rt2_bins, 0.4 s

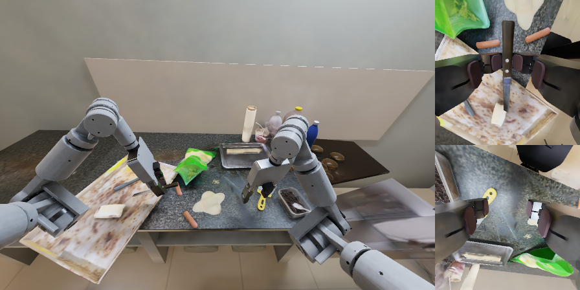R 501 -207 119, 14 7 -99, -27 96 3, 99. L 522 247 136, 8 -20 -98, -95 -31 -2, 21. Base. Camera 61 1 765, 80 -2 -60, 0 -100 4

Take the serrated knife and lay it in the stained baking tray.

0 128 101 123 124 131 41 0 182 186 118 112 124 179 204 128 128 128
